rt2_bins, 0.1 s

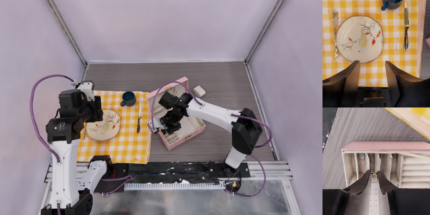R 169 -7 114, -25 41 -88, 88 48 -3, 9. L 195 309 284, 74 0 -68, 0 -100 0, 40. Camera -168 20 947, 50 1 -87, 0 -100 -1

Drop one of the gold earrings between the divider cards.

0 128 128 128 128 128 128 255 128 128 128 128 128 128 137
